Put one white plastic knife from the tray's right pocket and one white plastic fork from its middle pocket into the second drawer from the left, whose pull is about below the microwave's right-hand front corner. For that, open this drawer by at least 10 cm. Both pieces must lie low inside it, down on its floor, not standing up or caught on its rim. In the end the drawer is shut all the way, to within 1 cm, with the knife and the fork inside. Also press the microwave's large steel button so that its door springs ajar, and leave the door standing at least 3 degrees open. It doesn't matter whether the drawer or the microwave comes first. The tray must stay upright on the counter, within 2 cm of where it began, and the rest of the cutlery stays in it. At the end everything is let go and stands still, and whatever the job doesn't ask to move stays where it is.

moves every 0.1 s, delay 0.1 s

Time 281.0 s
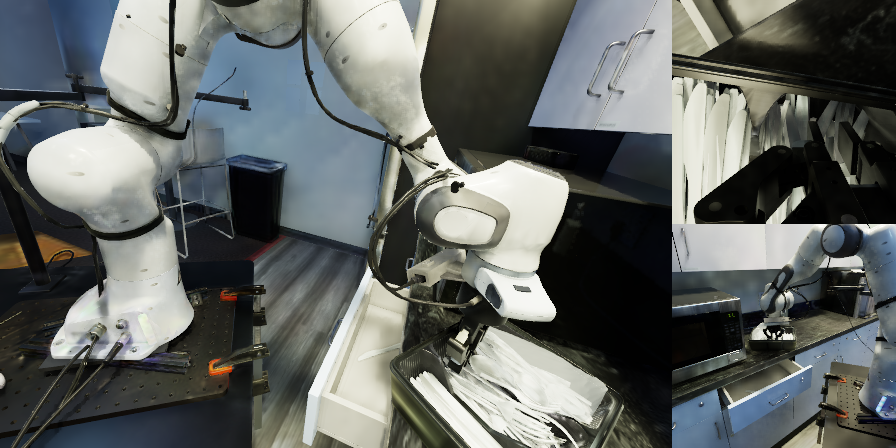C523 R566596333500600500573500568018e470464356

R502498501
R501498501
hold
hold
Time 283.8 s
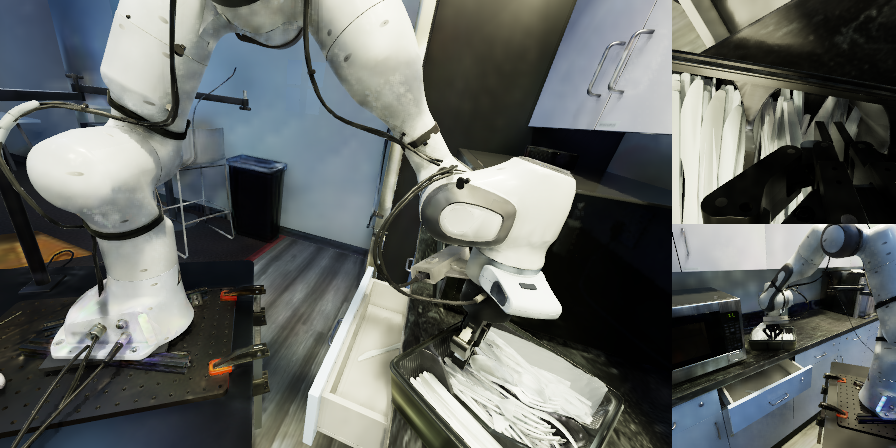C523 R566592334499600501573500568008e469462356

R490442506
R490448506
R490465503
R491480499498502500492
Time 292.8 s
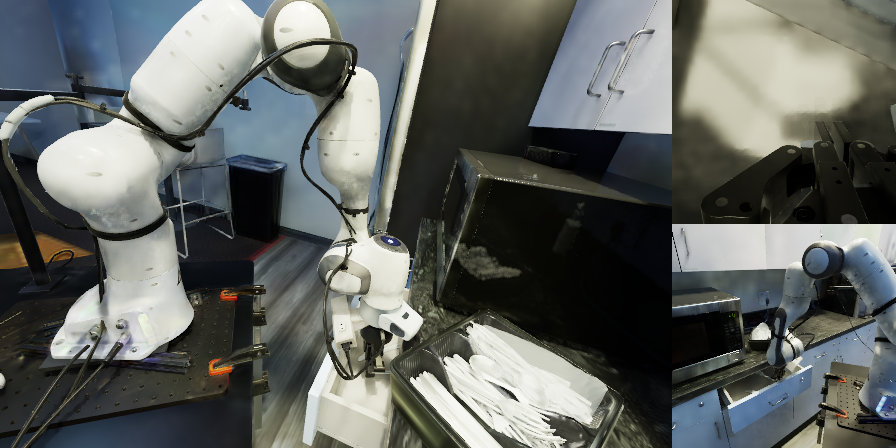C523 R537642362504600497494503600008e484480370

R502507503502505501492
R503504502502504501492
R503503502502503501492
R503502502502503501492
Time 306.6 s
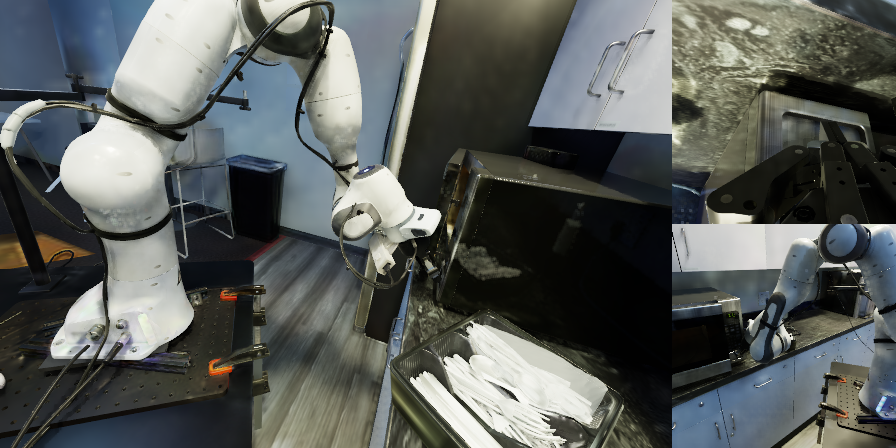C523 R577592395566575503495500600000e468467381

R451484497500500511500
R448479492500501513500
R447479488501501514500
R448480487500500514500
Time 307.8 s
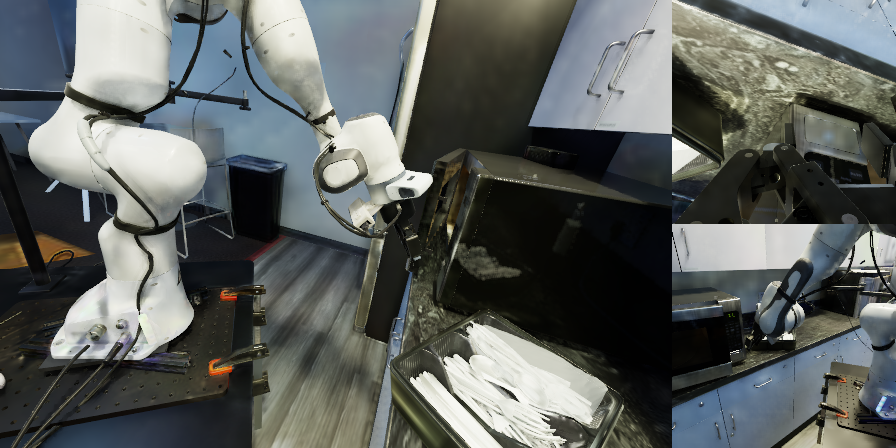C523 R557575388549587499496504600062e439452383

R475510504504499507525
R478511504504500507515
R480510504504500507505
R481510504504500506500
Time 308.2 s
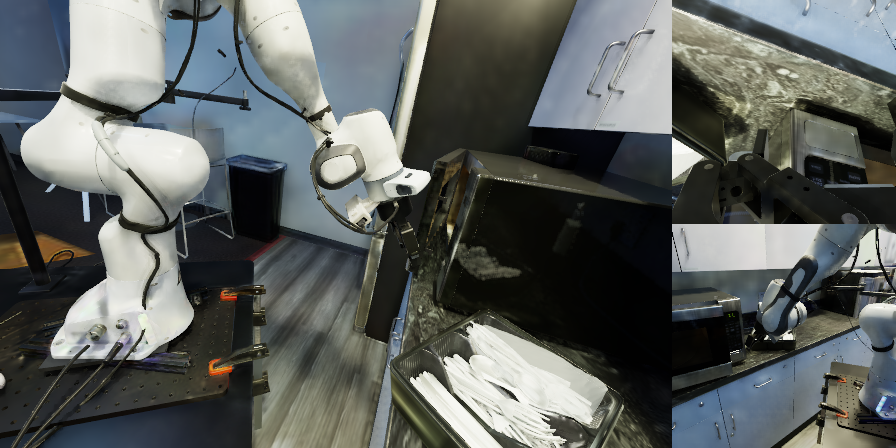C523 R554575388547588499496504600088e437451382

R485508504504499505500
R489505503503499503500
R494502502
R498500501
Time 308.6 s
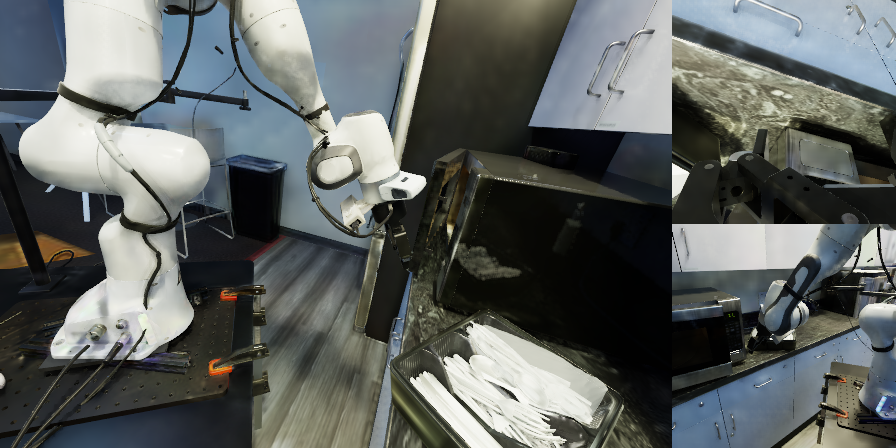C523 R550577389543590502495500600088e437450379

R501499501
R502499500
R503499499
R503499499
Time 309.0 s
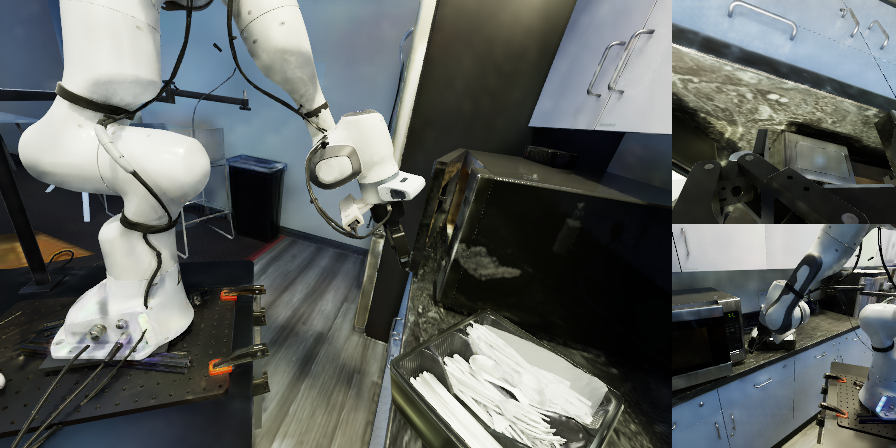C523 R550577389543590503495499600088e437450378

R503499498
R503499498
R503499498
R503499498
R503499498
R503499499
R502499499
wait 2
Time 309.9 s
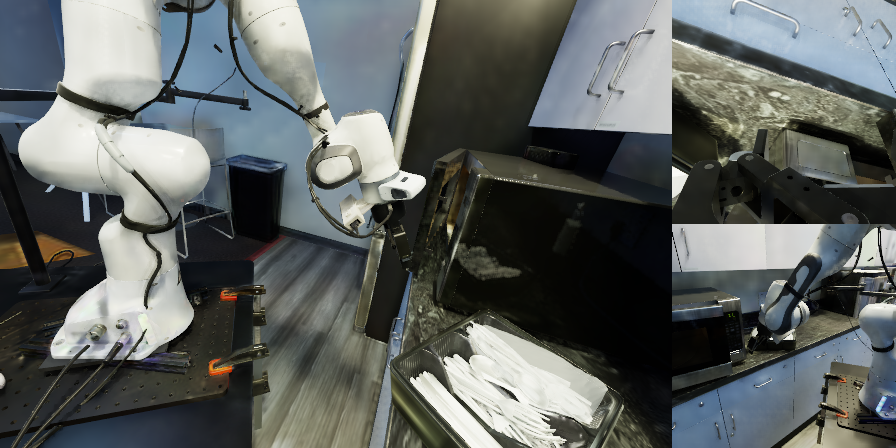C523 R551577389544590502495500600088e437450379

hold
hold
hold
hold
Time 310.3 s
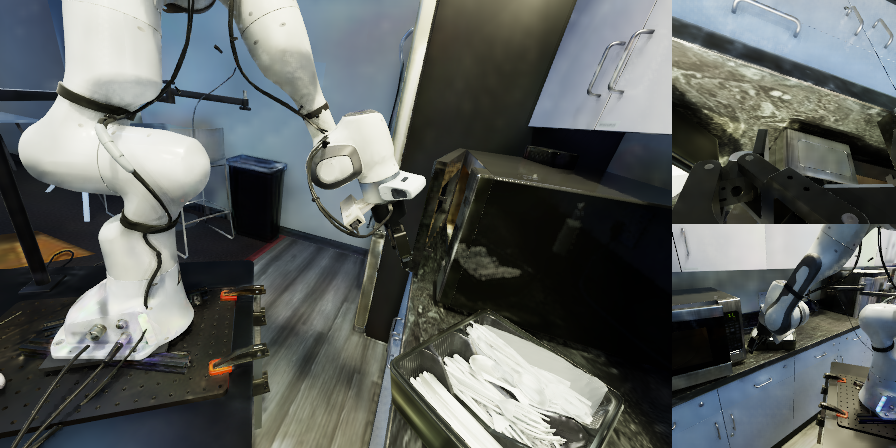C523 R551577389544590502495501600088e436450379

hold
hold
hold
hold
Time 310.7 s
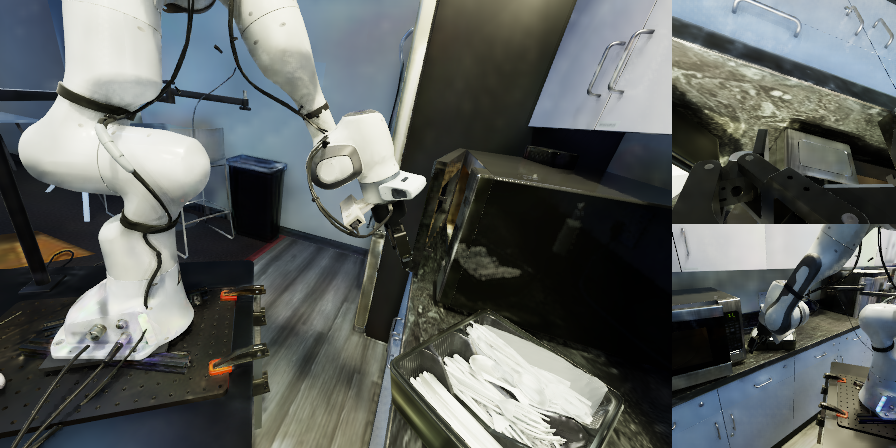C523 R551577389544590502495501600088e437450379

hold
hold
hold
hold
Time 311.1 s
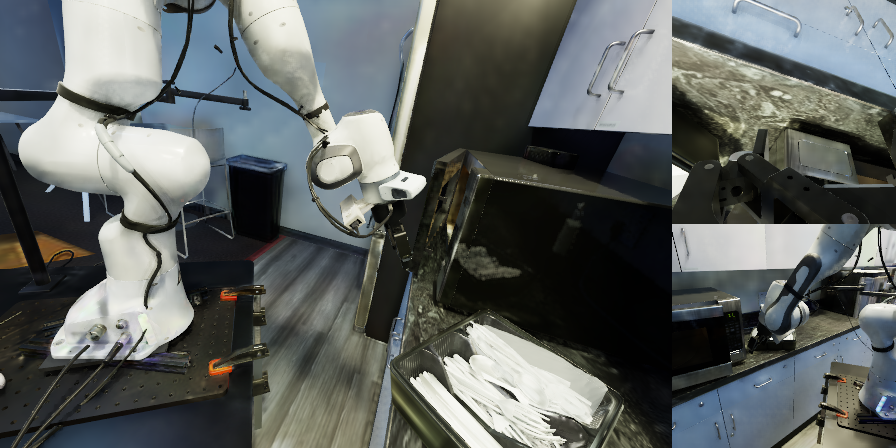C523 R551577389544590502495501600088e437450379

done
